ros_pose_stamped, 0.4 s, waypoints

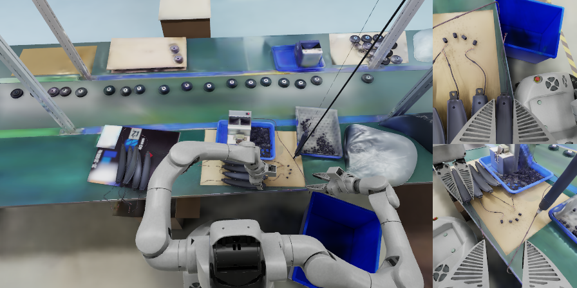R 365 -426 97, 40 48 -78, 77 -64 0, 69. L 382 -186 33, -5 -25 -97, -99 17 1, 30. Camera -95 39 1341, 49 0 -87, -4 -100 -2
right_pose: {position: {x: 0.3648, y: -0.4259, z: 0.0970}, orientation: {x: -0.855, y: -0.398, z: -0.301, w: 0.142}}
right_gripper: {position: 0.0687}
left_pose: {position: {x: 0.3821, y: -0.1859, z: 0.0326}, orientation: {x: 0.638, y: -0.759, z: 0.082, w: 0.102}}
left_gripper: {position: 0.0300}

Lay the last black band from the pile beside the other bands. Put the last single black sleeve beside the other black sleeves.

right_pose: {position: {x: 0.3631, y: -0.4275, z: 0.0998}, orientation: {x: -0.854, y: -0.398, z: -0.304, w: 0.143}}
right_gripper: {position: 0.0696}
left_pose: {position: {x: 0.3832, y: -0.1851, z: 0.0326}, orientation: {x: 0.639, y: -0.758, z: 0.082, w: 0.101}}
left_gripper: {position: 0.0204}
